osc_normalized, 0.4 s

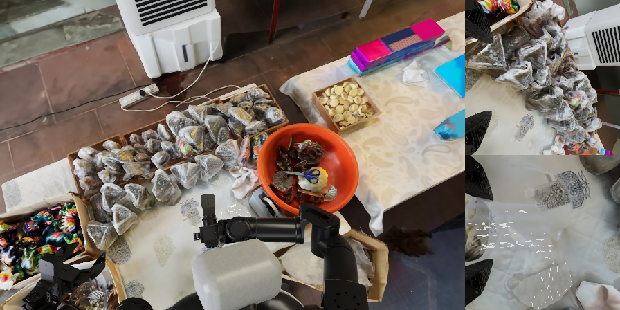R 319 61 74, 17 1 -99, 7 -100 1, 82. L 267 448 247, 75 -29 -60, -36 -93 0, 92. Camera 40 10 1389, 42 -3 -91, -5 -100 1

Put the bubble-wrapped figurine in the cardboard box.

[-0.211, -0.450, 0.438, -0.003, 0.009, -0.048, 0.12, 0.000, 0.000, 0.000, 0.000, 0.000, 0.000, -1.00]
